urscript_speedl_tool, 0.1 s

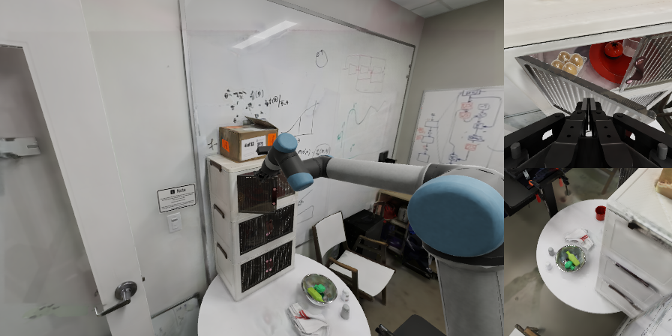R 46 331 861, -24 71 66, 94 0 34, 1. Camera 1107, 0 31 95, 100 1 0

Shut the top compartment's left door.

speedl(in_tool([0.032, 0.032, 0.034, 0.07, 0.01, -0.06]), a=5)
rq_move(254)
